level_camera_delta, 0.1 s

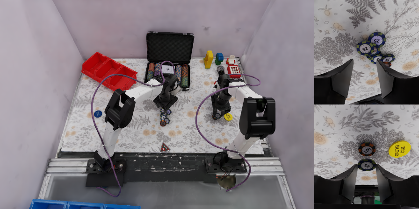R 328 883 462, 0 100 7, 100 0 -1, 38. L 14 887 502, 13 98 14, 73 0 -68, 50. Camera 935, -2 86 51, 100 2 0

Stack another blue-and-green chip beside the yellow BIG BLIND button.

R500500500500500500489 L500501501500499501501
